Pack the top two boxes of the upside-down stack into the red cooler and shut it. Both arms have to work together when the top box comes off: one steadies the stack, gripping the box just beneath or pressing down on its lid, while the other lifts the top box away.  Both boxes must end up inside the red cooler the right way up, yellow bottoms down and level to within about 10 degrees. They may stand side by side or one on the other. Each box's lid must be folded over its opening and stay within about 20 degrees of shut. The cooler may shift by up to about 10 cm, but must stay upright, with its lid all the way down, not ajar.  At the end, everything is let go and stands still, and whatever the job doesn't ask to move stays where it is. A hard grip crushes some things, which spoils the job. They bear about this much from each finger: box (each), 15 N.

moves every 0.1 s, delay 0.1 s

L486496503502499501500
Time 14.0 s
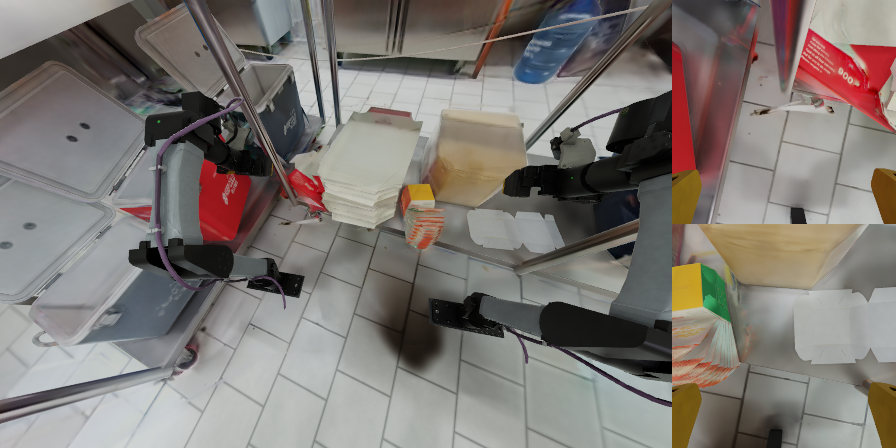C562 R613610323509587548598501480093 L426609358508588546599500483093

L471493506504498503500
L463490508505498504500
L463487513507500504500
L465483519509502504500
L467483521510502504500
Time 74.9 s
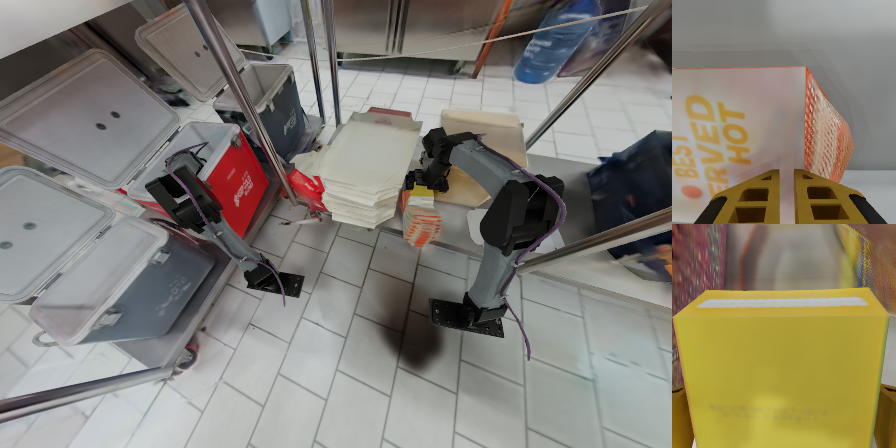C562 R571659366496598518599507486088 L367665363498600502523499597003

R511456495503500498500
R511467493
R509480490
R506493489497499498500
R505499491497499498500
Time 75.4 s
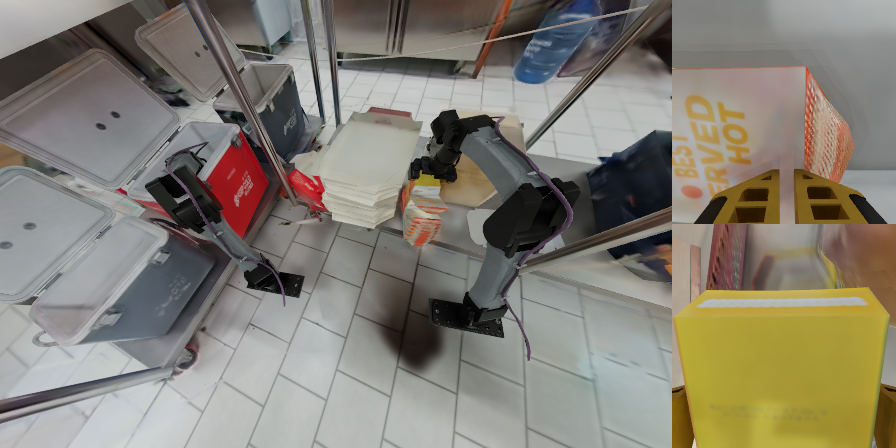C562 R572648367496597523599507485088 L367665363498600502523499597003

R505499493498499499500
R504499494
R504499495
R503499495
R502499496
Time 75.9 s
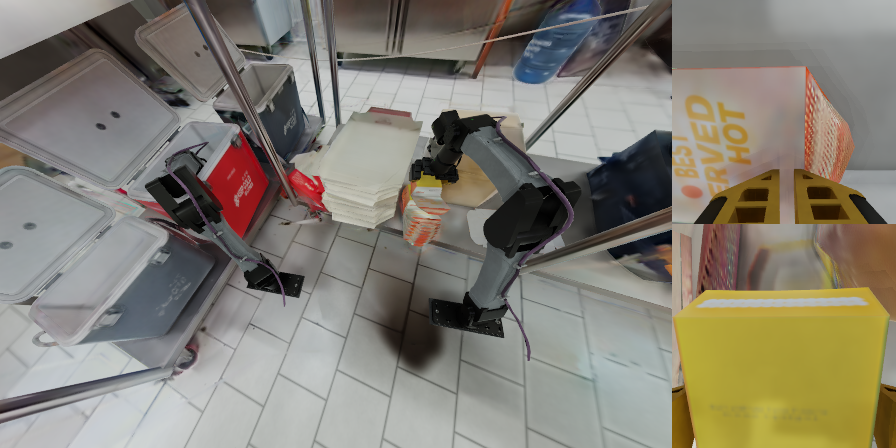C562 R573648366497598521599507486088 L367665363498600502523499597003

R501500497
R500502498
R500504498
R500505499
R500504499
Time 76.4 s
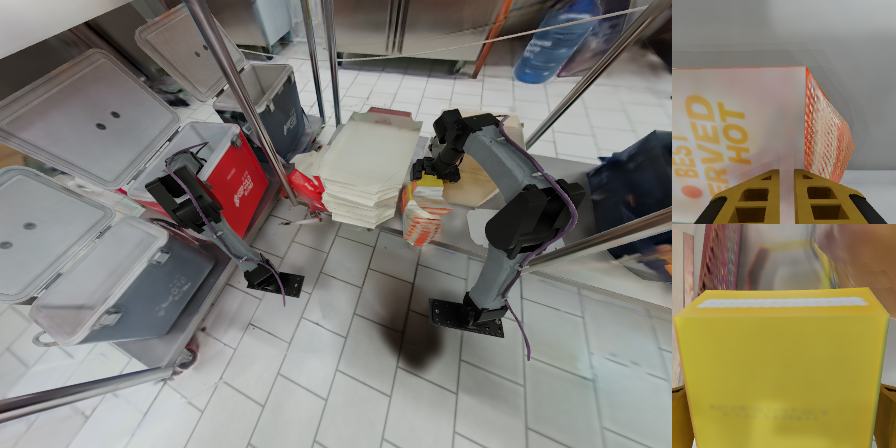C562 R574647365497598521599506486088 L367665363498600502523499597003

R500502500
hold
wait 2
R501493498503497502500 L500495500
R502486495506495503500 L500491500
R502478493509492505500 L500487500
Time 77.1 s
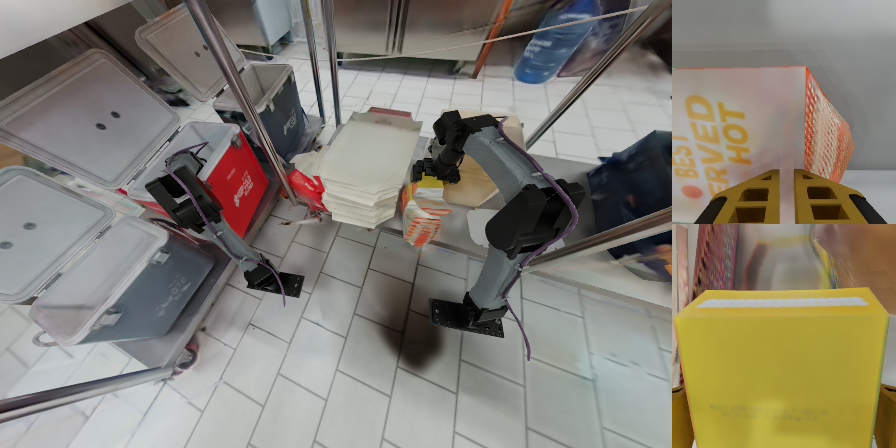C562 R575648363497598520599506487088 L367665363498600501523499597003

R500470495513490508500 L499482501
R496468499515489509500 L498471503
R493472500515488510500 L498463503
R490476502514488510500 L498454503502500504500
R488479503513488510500 L499450501502500505500
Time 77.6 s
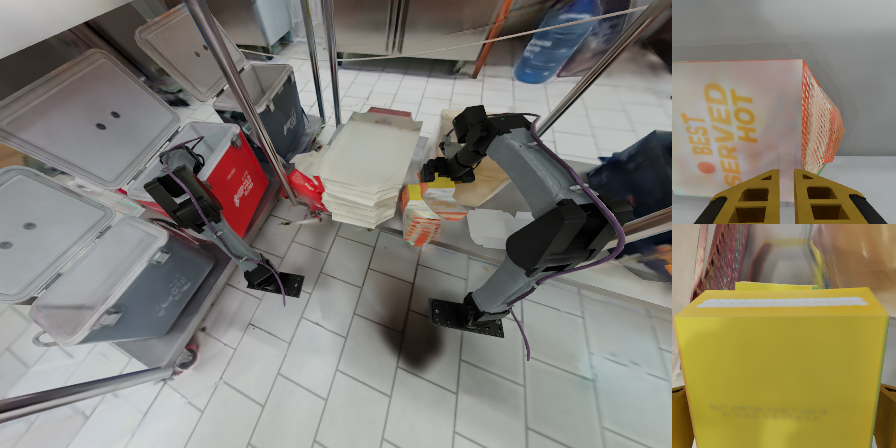C562 R578638358489595530599512497088 L367657363498600502523499597003

R488482505512490509500 L500454499501500505500
R488482505512490509500 L496452500502499511500
R488480504513490509500 L491450500502499517500
R489481504512491509500 L488454500503499519500
R488479504513490509500 L485449500504499523500
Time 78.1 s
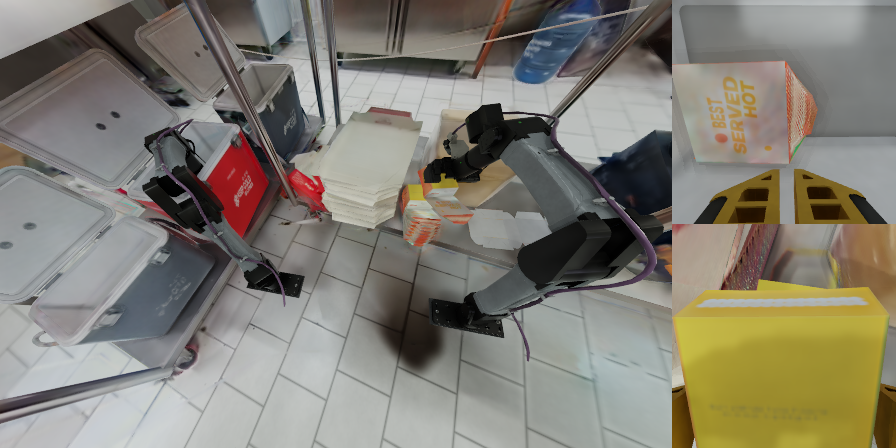C562 R577634356481591536598518507088 L366643365489599505524498597003

R487478504513489509500 L483446500504498525500
R488481505512490508500 L484451501504498523500
R488481504512490509500 L487448501505497524500
R488480504513490509500 L490445500505497524500
R488481504513491509500 L491444500505497524500
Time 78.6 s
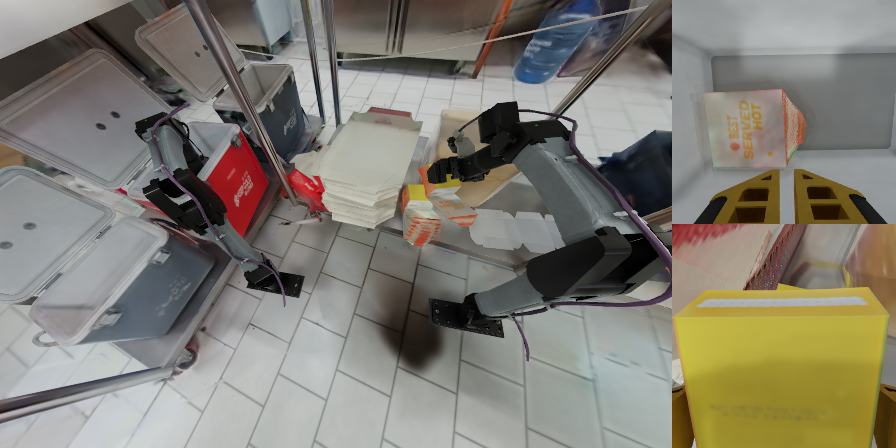C562 R576630354472587541596523517089 L364630367469595508526500597003

R487477503514490509500 L494443500506497523500
R486474502515488510500 L497446497506496522500
R485473501516487511500 L499446497507496521500
R483472500517486511500 L500446497507496521500
R482474500516487510500 L504442495509498521500
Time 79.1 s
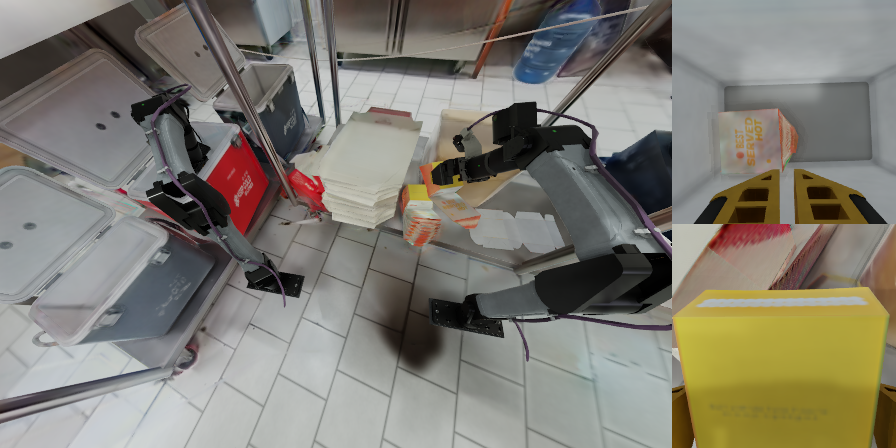C562 R574624351463580547592527528089 L366615369452587513527501596003

R482475501516487510500 L508440494510500521500
R483477502515488509500 L511439492510502521500
R482476500515488510500 L516440490512507519500
R480474498516487510500 L520444487513512516500
R478473496517487511500 L522453486514517513500
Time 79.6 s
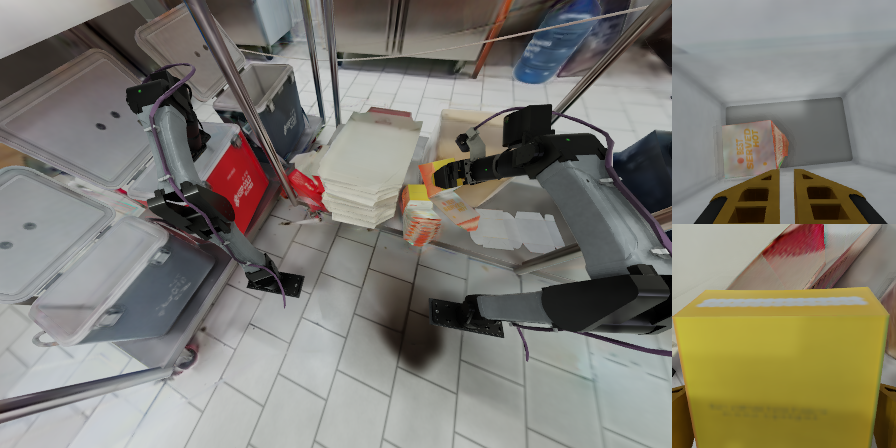C562 R570619348452572551587530540089 L375599367441577525536497593003

R477471495518486511500 L522460490515520512500
R476472495518486511500 L523467496516523510500
R475471495518486511500 L525470503517525507500
R473472494518485511500 L527470506518526506500
R471472492518485511500 L529468507519527505500
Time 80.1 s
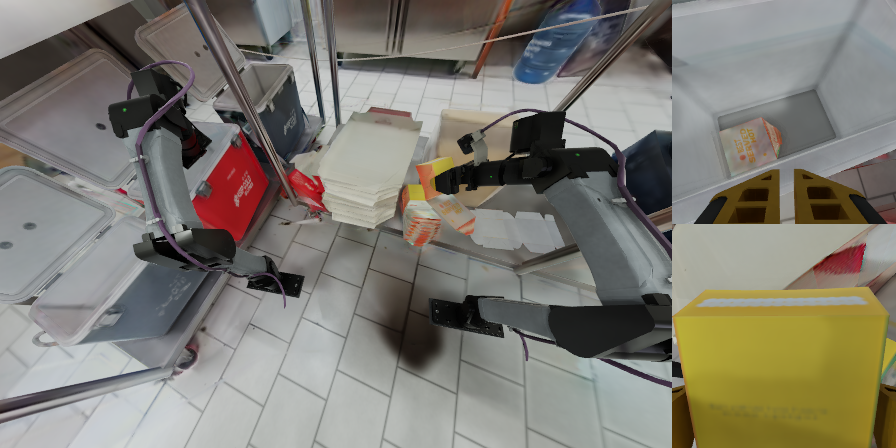C562 R565614343441560554580531552089 L386591358446569549559490580003

R470472492518485511500 L530469507518526505500
R470474492517485510500 L529469508518524504500
R472475494516487509500 L525471509516521503500
R475477496514488508500 L521474510515518502500
R477479497512489508500 L518476510514515502500
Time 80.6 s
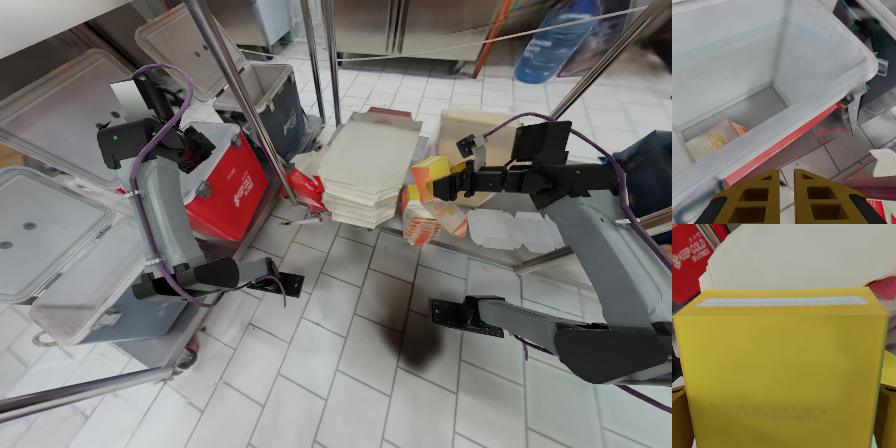C562 R558610339432550554572529563089 L396586356462562569578481560003

R479480498511490508500 L515478509513512502500
R481482497509491507500 L512477509513510502500
R482482497509492507500 L510476508512508502500
R483482497509492507500 L510476508512508502500
R483483496508492507500 L509477507512507502500
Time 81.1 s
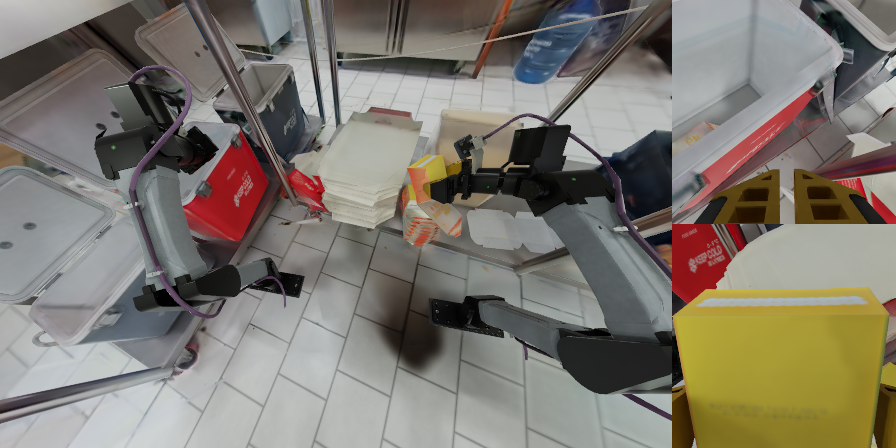C562 R555608338429545554568527568089 L401586356471560574583477551003

R484483497508492506500 L509477507512507503500
R485484498507493506500 L506478507512505503500
R487485499506494505500 L503478509511504503500
R488486499505494505500 L502479510510503503500
R488486500505494505500 L501479510510502503500
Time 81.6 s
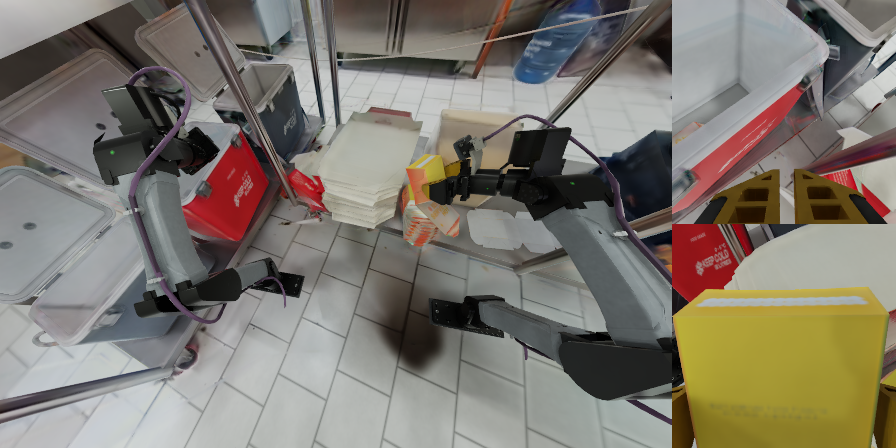C562 R554607337427543553567527569089 L403585355474559577585476547003

R488486500505494505500 L500479510510502504500
R490488500505495504500 L500479510510502504500
R494491501504497503500 L500480508509502503500
R497494501503498502500 L500484506508501502500
R499497501 L500487504506501502500
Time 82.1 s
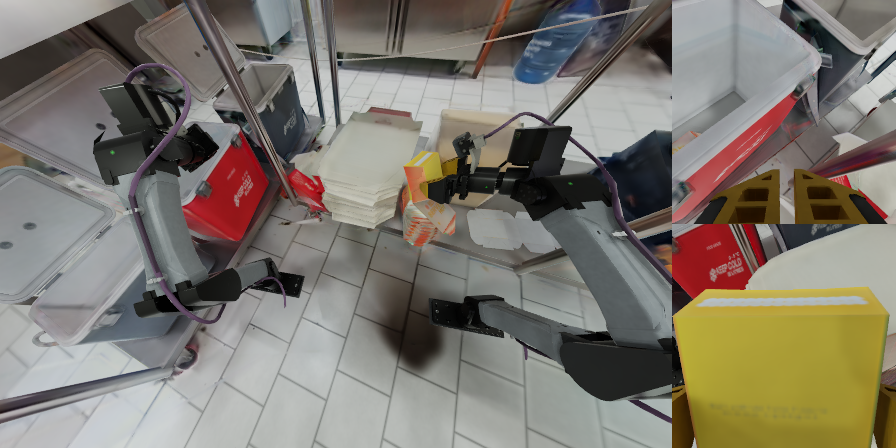C562 R551604337423537552562526574089 L403582357474555580586475545003

L500490502504500501500
L500494500
R501502501 L500497500
R501502501 L500498499
R501502501 L500498499
R501502501
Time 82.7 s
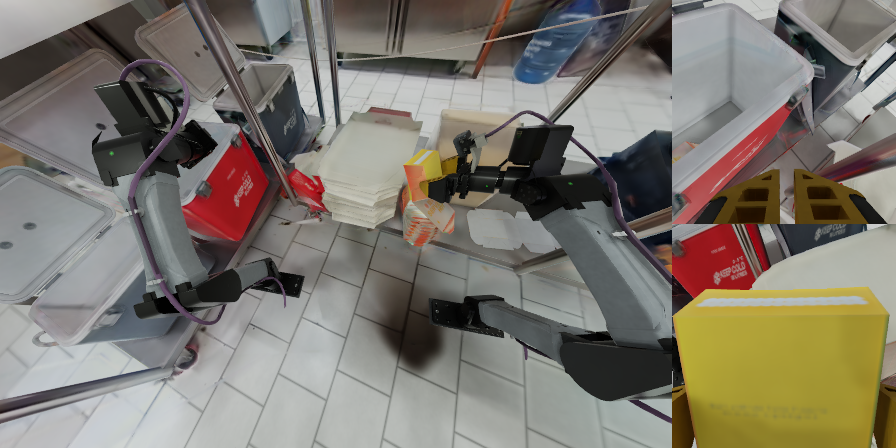C562 R550603337422536551561526575089 L403580358474551582586474543003

R501502501
R501502500
R501502500
R501502500
R501502500
R501502500
R501502500
R501502500
R501502500
hold
R493498495502498501500 L514499497502507497506
R484494489505495503500 L528495494506514494506
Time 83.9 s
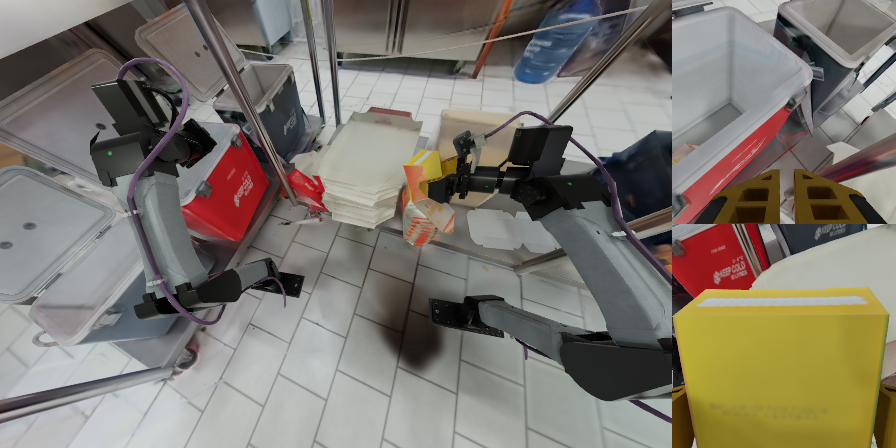C562 R550604337422537551561527574089 L404579358475551582587474543005

R477489484509493505500 L542494492508519490510
R474482482513491507500 L549495491509521487507
R482479488512494506500 L537499497506516489500
R481478489512493506500 L536502501504515487507
R479478487512492507500 L539503502503516484507
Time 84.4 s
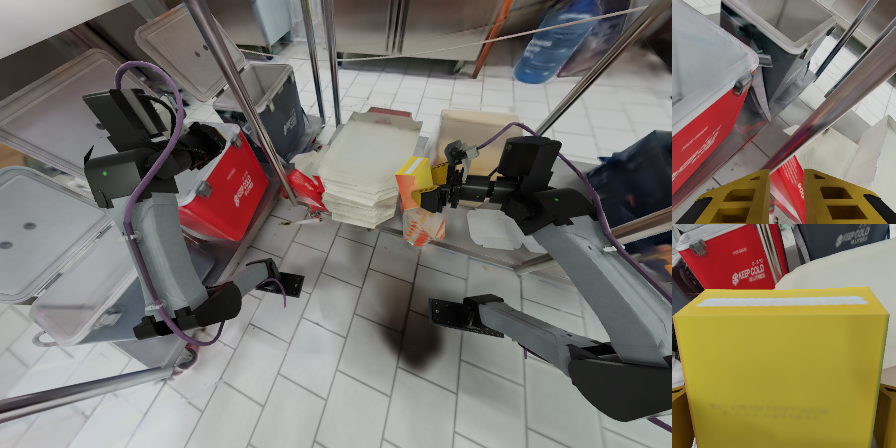C562 R543603332417530547554524580089 L418576354498544590590461521018

R482483488510493506500 L532503502502513487500
R481481486511492506500 L534501498502514485500
R479478485513492507500 L538500496501515484500
R474477481514490508500 L545502493499519482507
R473476479515490509500 L547502491497521481507
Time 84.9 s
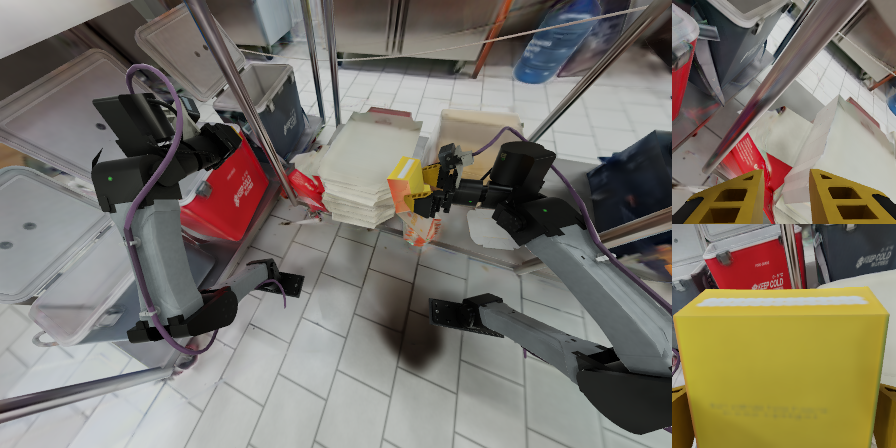C562 R535600327411521541545519587089 L433576352523541588584445503024

R474474481515490509500 L545503490495521481505
R475474481515490509500 L545504489493522482500
R475474482515491509500 L544506487491522483500
R475474481515491509500 L543508486489523483500
R484478487513495507500 L541509485488523484500
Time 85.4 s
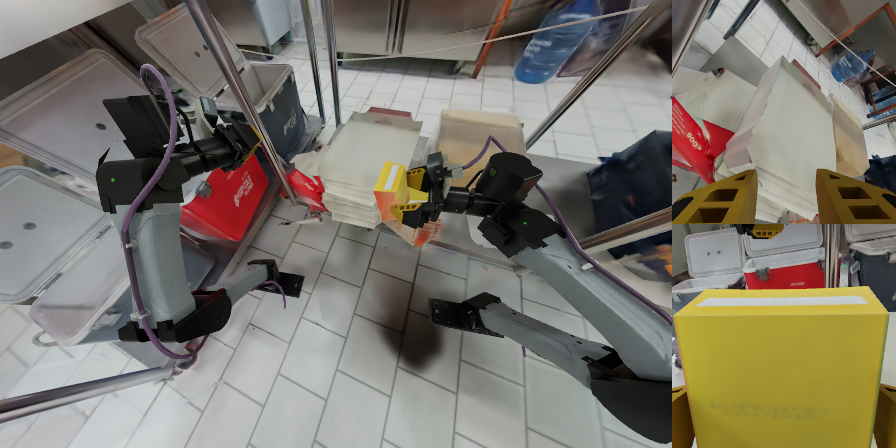C562 R523596319405508529530511595089 L449575347553537576569429486029

R493480494510498506500 L540510484486523485500
R499485499507501504500 L540512484485523485500
R500488499505501503500 L540514484484524486500
R500490499504501502500 L539514484483524486500
R500491499503501502500 L539512483484524486500
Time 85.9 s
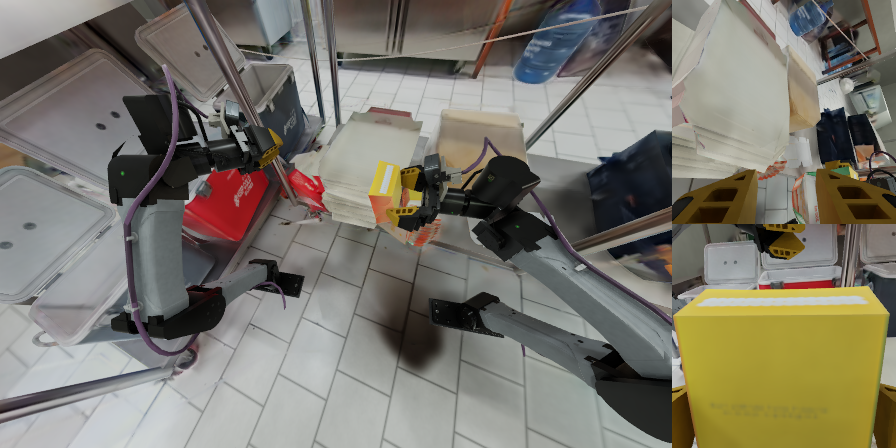C562 R522593317404503527527506596089 L464576340578534553551417478029

R500492499503501502500 L539510484485523485500
R500494499 L538508484486523485500
R500496500 L538506486487523485500
L537503485488523485500
R500501502 L537503485488523485500
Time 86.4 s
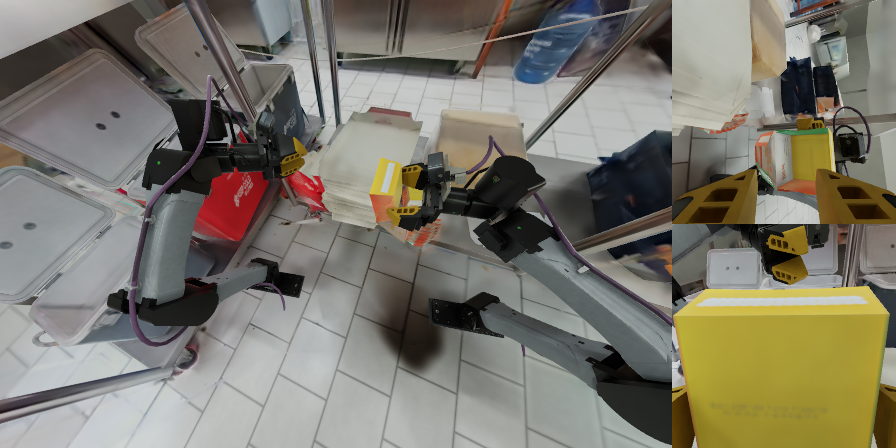C562 R522590317404501527527504596089 L479579335594527523531407482029

L536503485488523485500
L535503486488523485500
L535503486488523485500
L524501492492516489500
L521500492493515490500
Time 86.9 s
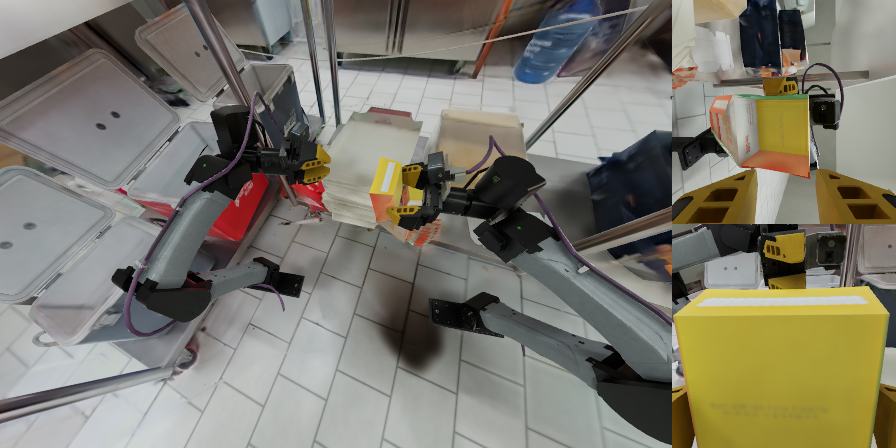C562 R522590317404501528528504596089 L493582328599512494511401491029

L519500493494514490500
L521504491493515491500
L515505495494511494500
L512503496496509495500
L509503496497508495500
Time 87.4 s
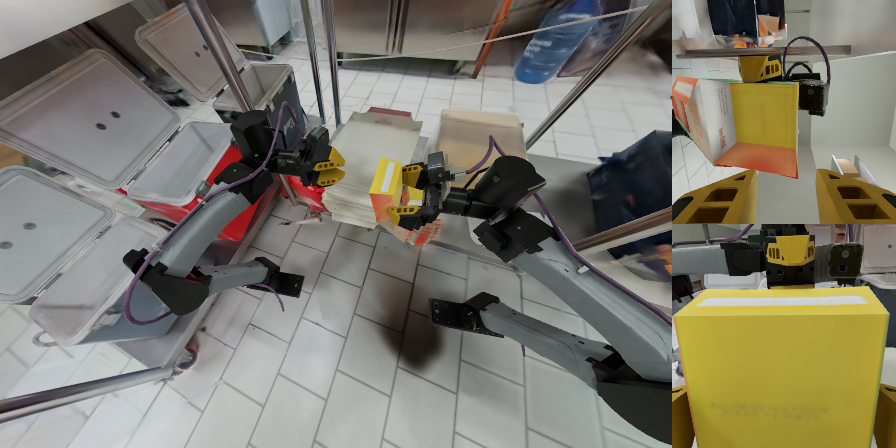C562 R522590317404501528528504596089 L500580326598501480500400496029

L510507496496508496500
L510510498495508497500
L510509498495507497500
L510509497496507497500
L509509497496507497500
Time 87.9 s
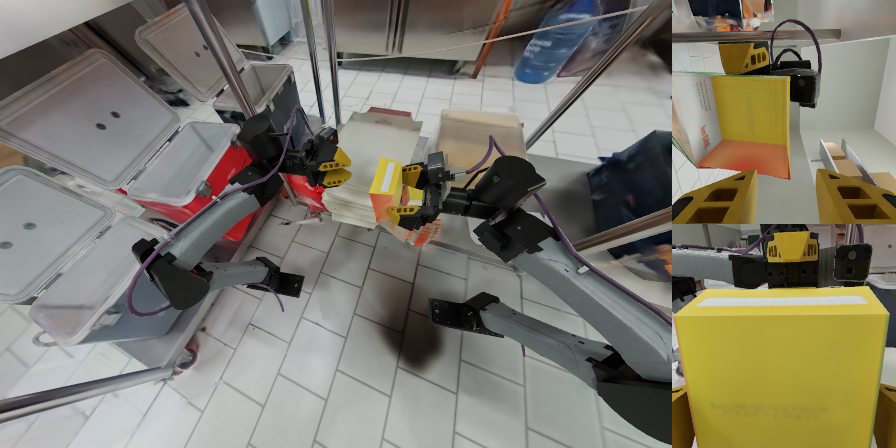C562 R522590317404501528528504596089 L504580324596494472494400499029

L507509499496505499500
L504509501497503500500
L502509501
L502510502
L502512503497500502500
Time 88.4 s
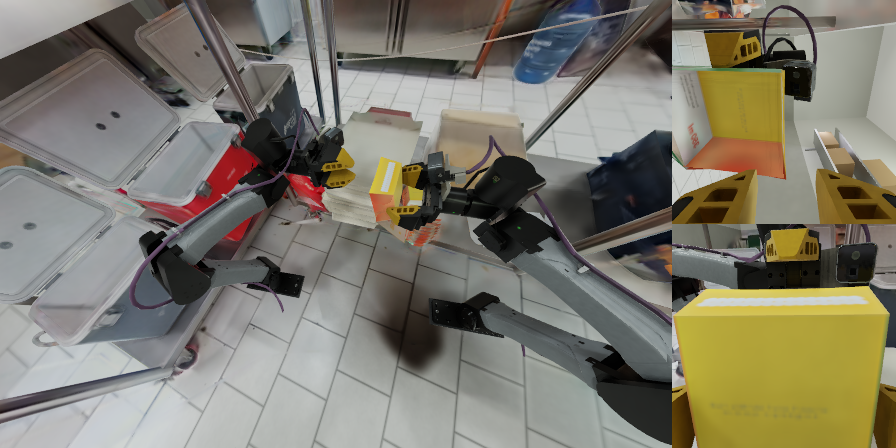C562 R522590317404501528528504596089 L505579322594492467491400499029

L502513503497500502500
L502512503497500502500
L502508502
L501503501
hold
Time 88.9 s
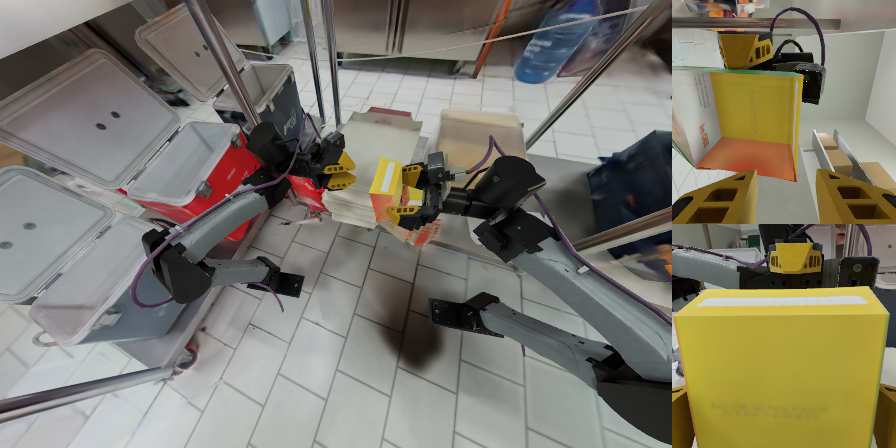C562 R522590317404501528528504596089 L505582323594492467493400502029

hold
L512496494502500502495
L521492489503500503495
L527488488504498504500
L518488498504495502500
L516494503503493502500
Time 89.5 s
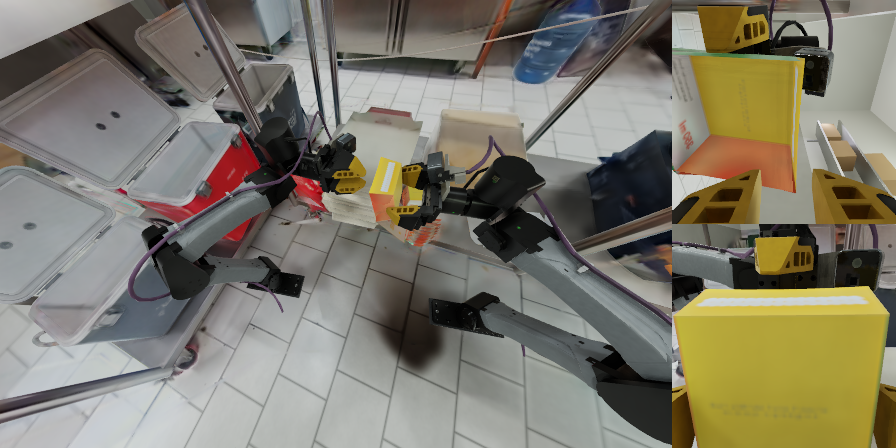C562 R522590317404501528528504596089 L512580316592495461495400500024

L516497505502493502500
L518495503502494502500
L514492503503494501500
L511491504503494500500
L510491504503494499500
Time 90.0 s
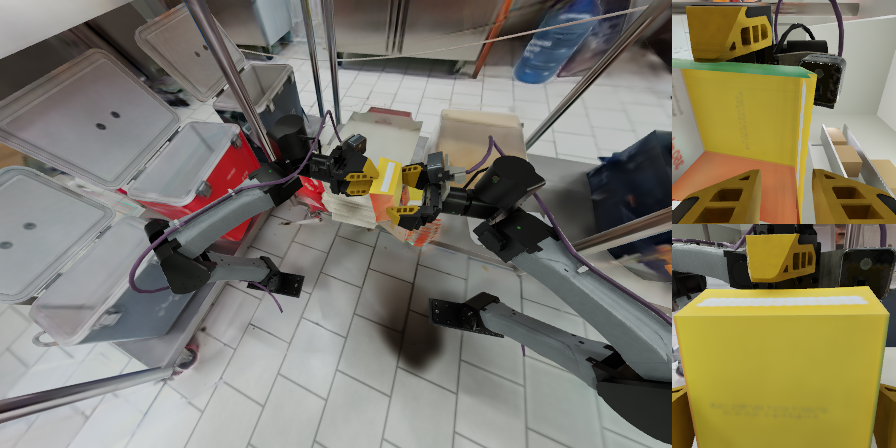C562 R522590317404501528528504596089 L517581315593498463498400500024

L510492504502495499500
L510491504502495499500
L510490504503495498500
L507488504503495498500
L505488505503496498500
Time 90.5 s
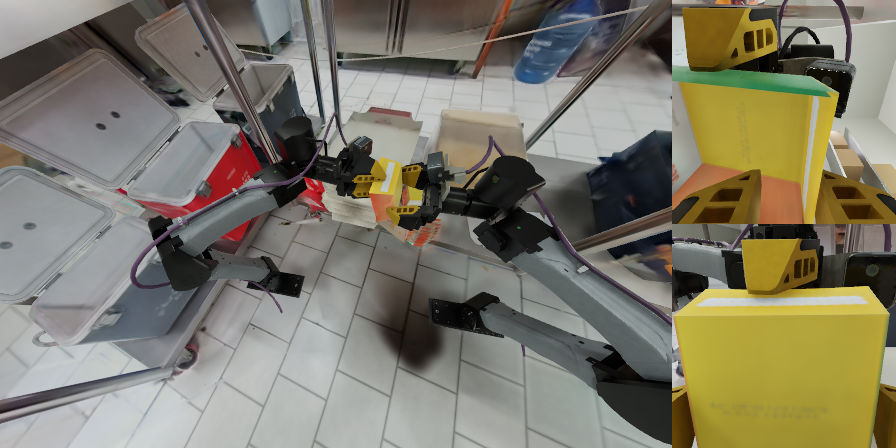C562 R522590317404501528528504596089 L520582315593499464499400501024

L502488506503496498500
L502489505503496498481
L501489505503496498481
L501490505503496498492
R501496499 L501494504502497499500
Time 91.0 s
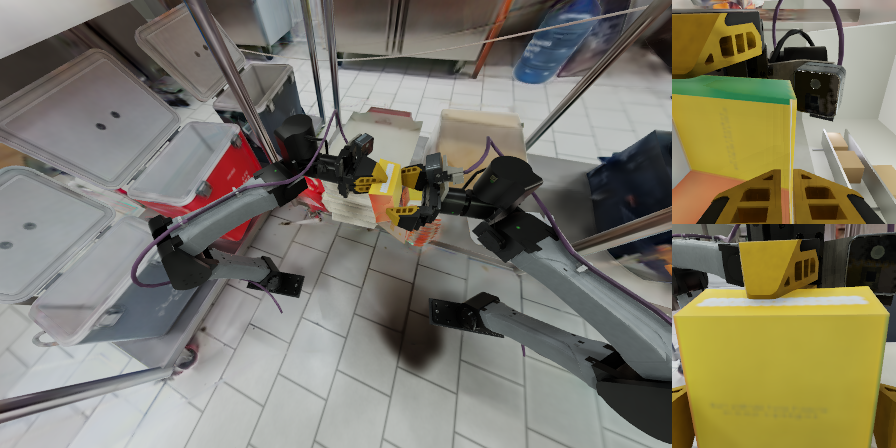C562 R522592317404502528528505596088 L521581315594499465498400500002

R501496499 L501494503502497499500
R501496499 L501494503502497499500
R500497499 L501495504502498498500
R501498499 L501496503502498498500
L500497503
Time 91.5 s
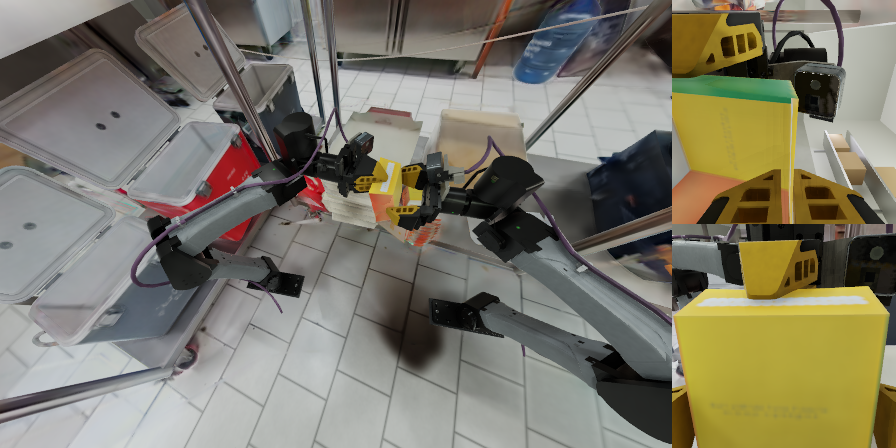C562 R522591317404501528528504596089 L521580315594499466499400499002

L500497503
L500497503
L500497502
L500497501
L500497501
L500497501
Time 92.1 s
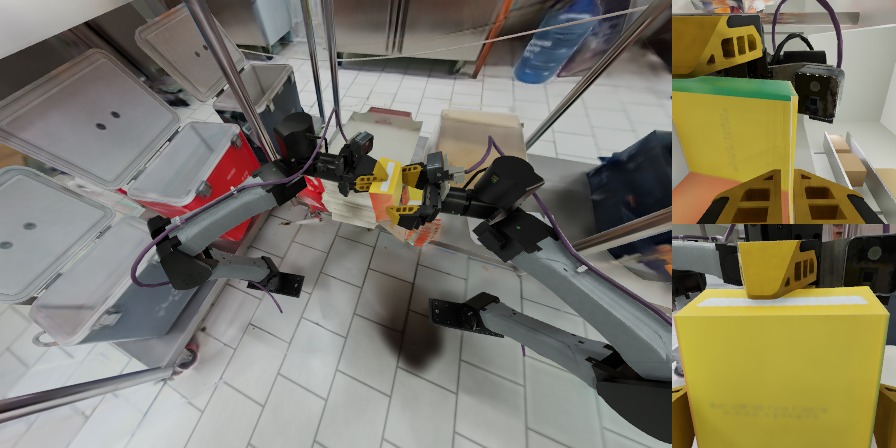C562 R522591318404501529529504596089 L521580315594499467498400498002

L500498500
hold
hold
hold
hold
